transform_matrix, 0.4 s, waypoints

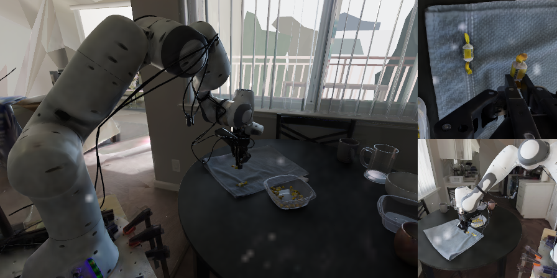R 638 135 72, -1 1 -100, 15 99 1, 14. Camera 35 -514 601, 51 75 -41, 82 -57 -1
matrix: -0.989 0.148 -0.014 0.638 0.148 0.989 0.013 0.135 0.016 0.010 -1.000 0.072; gripper: 0.014

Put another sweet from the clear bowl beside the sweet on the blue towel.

matrix: -0.991 0.131 -0.008 0.630 0.131 0.991 0.006 0.147 0.009 0.005 -1.000 0.050; gripper: 0.000
